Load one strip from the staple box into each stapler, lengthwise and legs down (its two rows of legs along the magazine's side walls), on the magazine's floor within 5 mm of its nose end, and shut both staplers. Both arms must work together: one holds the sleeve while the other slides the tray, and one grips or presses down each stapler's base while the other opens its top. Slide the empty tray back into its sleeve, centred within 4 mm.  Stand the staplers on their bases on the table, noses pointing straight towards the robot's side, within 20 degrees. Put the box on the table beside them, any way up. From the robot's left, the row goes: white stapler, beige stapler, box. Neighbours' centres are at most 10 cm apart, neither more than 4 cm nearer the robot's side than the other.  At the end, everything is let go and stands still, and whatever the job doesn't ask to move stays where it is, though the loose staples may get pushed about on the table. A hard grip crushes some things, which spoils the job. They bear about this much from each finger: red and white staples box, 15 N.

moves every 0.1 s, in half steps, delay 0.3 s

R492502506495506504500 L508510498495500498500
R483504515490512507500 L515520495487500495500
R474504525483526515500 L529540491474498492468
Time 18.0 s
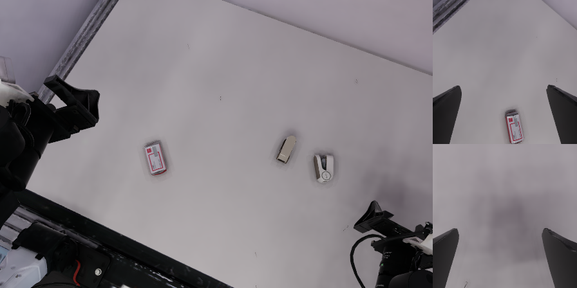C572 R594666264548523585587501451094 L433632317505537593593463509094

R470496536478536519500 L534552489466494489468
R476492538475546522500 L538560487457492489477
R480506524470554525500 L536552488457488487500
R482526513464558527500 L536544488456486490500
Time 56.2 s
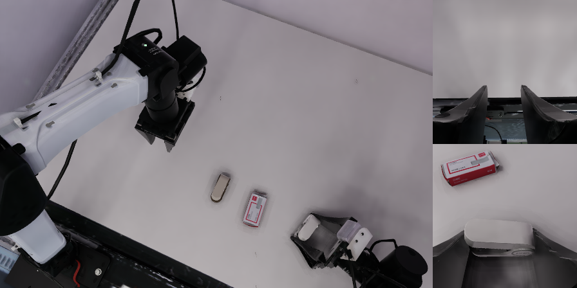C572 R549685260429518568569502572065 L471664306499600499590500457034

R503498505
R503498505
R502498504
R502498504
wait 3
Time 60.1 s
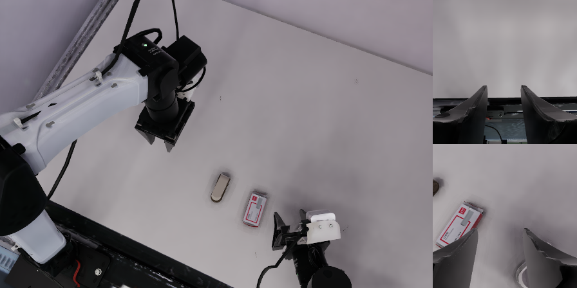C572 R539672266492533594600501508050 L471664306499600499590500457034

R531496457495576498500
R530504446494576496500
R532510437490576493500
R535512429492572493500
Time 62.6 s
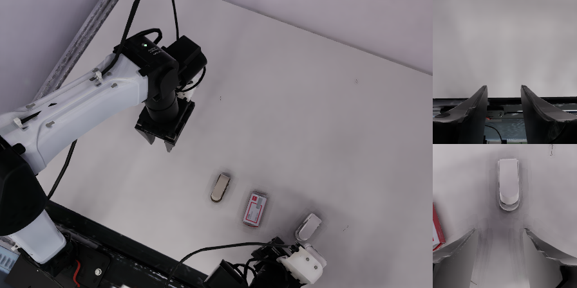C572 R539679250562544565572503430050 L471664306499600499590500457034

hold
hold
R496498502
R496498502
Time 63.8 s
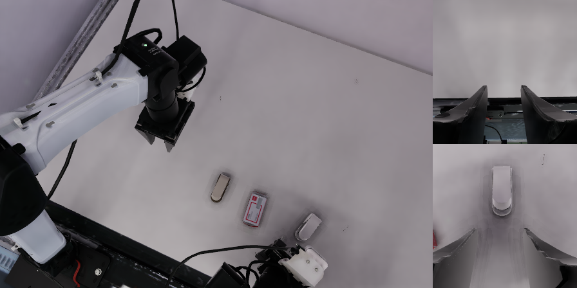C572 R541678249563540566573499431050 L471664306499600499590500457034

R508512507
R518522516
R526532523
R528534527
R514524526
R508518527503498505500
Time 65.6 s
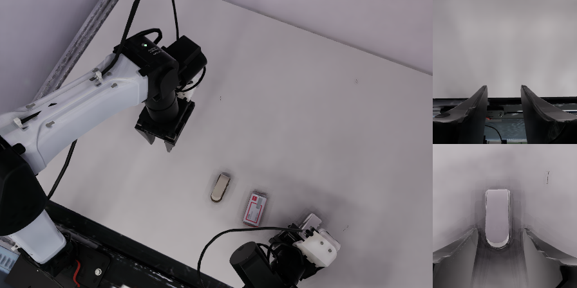C572 R549683256564540566572499431050 L471664306499600499590500457034

R500512500
R502512499
R502510499
R502508499
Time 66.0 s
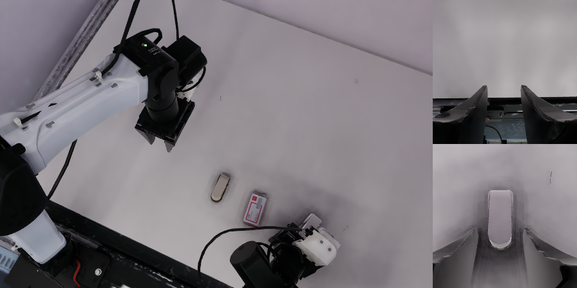C572 R549683257563540567573499431050 L471664306499600499590500457034

hold
hold
hold
R500498500499500498460
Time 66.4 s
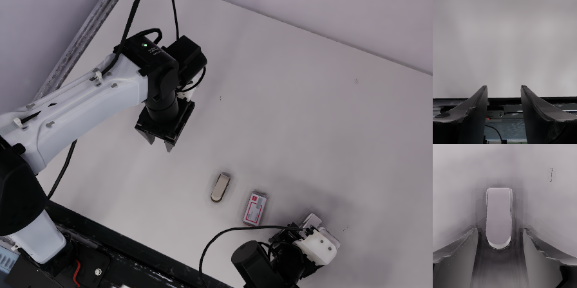C572 R549684257563541566573499431050 L471664306499600499590500457034

R502498499499500498460
R502498499499500498460
R502500499499500498474
R500498500500500500474
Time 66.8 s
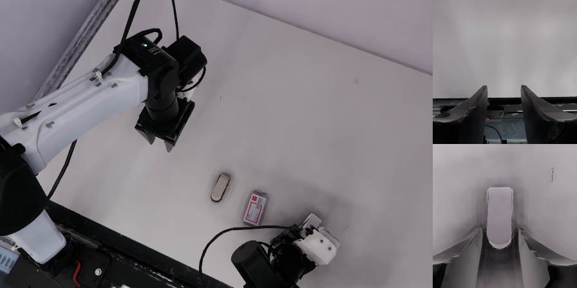C572 R549685257563541566573500431040 L471664306499600499590500457034

R500498500500500500474
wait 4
R500484500
R500470500
R498450501
R498432505
R491422509
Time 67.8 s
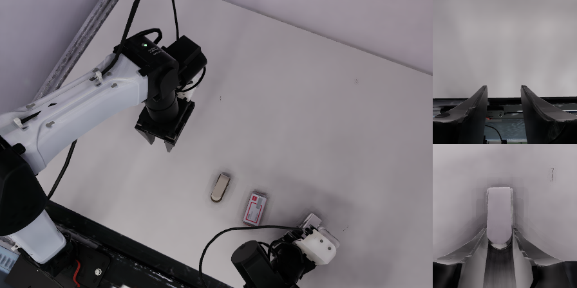C572 R549685257563541566573499431026 L471664306499600499590500457034

R487418510503498501490
R478436510500496500490
R470452512499494498490
R448470522499492498490
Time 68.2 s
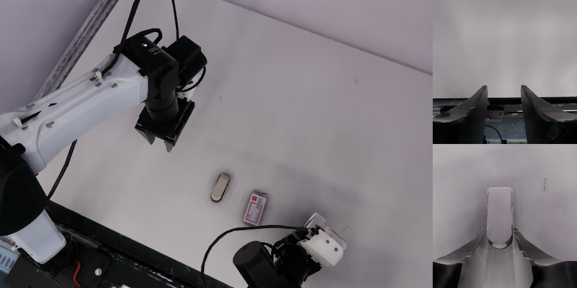C572 R549677257563541566573500431026 L471664306499600499590500457034

R426480532502488499490
R408486540503486501490
R405488542504488500490
R409486542505490502490
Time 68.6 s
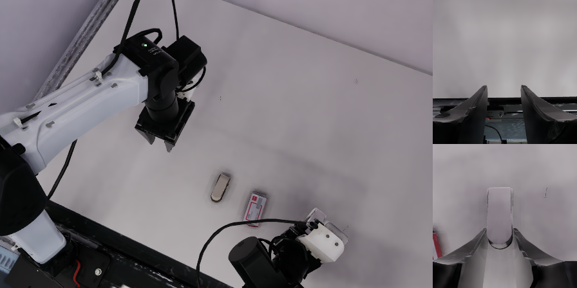C572 R546670259561542567574498433026 L471664306499600499590500457034

R407484543508490503490
R409484542507490501490
R406484543507490501490
R404484544507488501490
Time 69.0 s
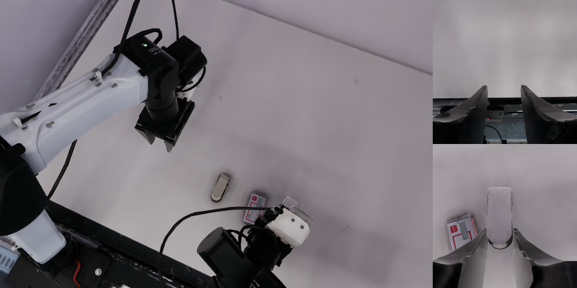C572 R533671265556543571579497439026 L471664306499600499590500457034

R403484543507488501490
R404484540507488501490
R402484541504488500490
R402484541504486500490
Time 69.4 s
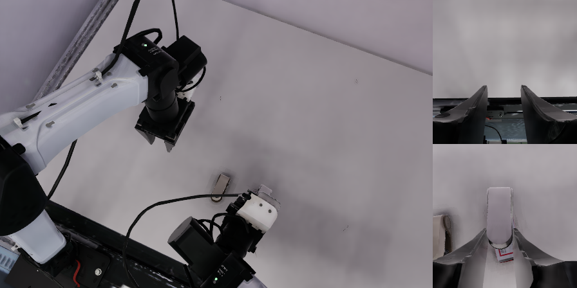C572 R519671272552543574582498443026 L471664306499600499590500457034

R404486540504486498490
R403488538504486498490
R399488538504484498490
R414488529502486499490
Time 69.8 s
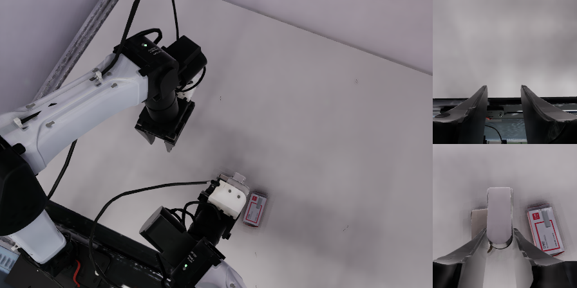C572 R506670278547542577585500448026 L471664306499600499590500457034

R425492524501488497490
R432496520502488499490
R441514516502490499490 L511506491
R450532510500490500490 L521510479
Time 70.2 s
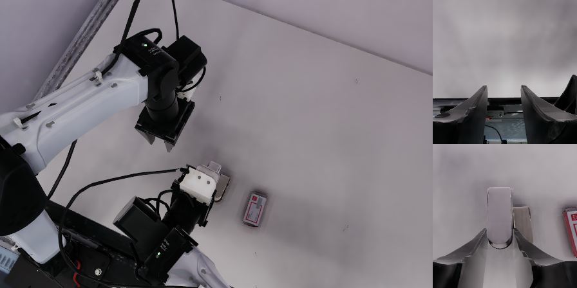C572 R495670284543541580588500453026 L471664306499600499590500457034

R460546505501492502490 L536518468
R463550506504494505490 L547528459
R465542505506496508490 L550536455
R470538501506496508490 L546540457499496503500
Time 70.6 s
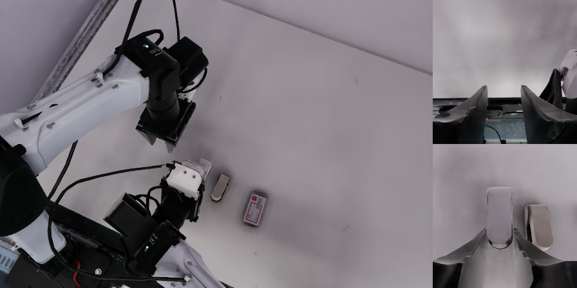C572 R490673286542541581589496455026 L471664305499600499591500458034

R475528498505496506490 L533536472499494503500
R478522495505496506490 L529536478499494503500
R478516495504496505490 L524534480499494503500
R478514495504496505490 L522534481499494503500
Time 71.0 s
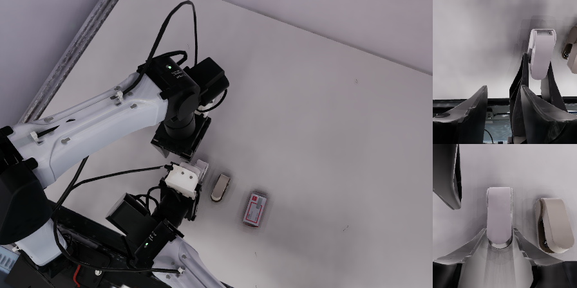C572 R488681288542542581590495456026 L479666298499600499589500455034

R478514495503496503490 L518532483497496503500
R480514494 L513530485
R481512493 L510526489
R481508493 L510524489
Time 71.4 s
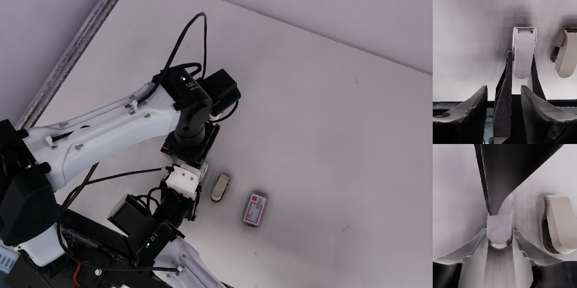C572 R488683288541541581590497456026 L484669294499600499590500456034

R481506493 L512524488
R483506492 L513526485
R483504492 L511526486
R486504493 L507524490
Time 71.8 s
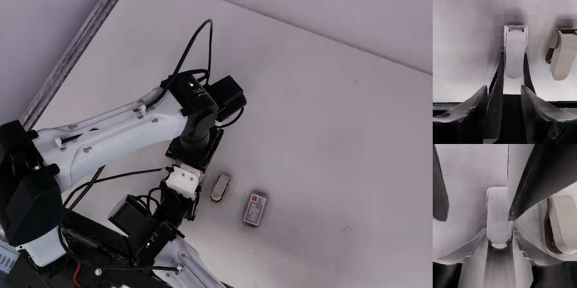C572 R487684288541541581590497456026 L486670293499600499590501457034

R489502496 L504522494
R497502499 L500520496
L498518496
L498518496
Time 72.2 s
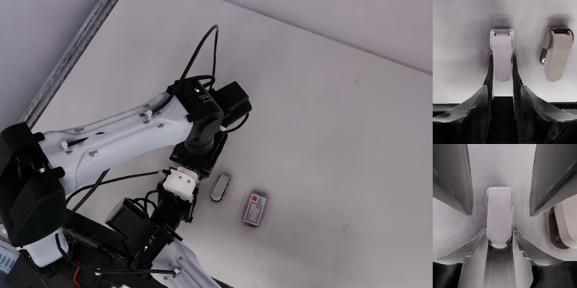C572 R485684287539541582591498458026 L487671291499600499590501457034

L498518496
L498516496
L499512498
L500506500
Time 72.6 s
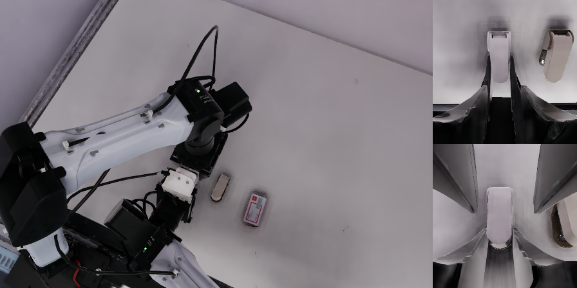C572 R485685287539541583591499458026 L488672291499600499590501457034

hold
hold
hold
hold
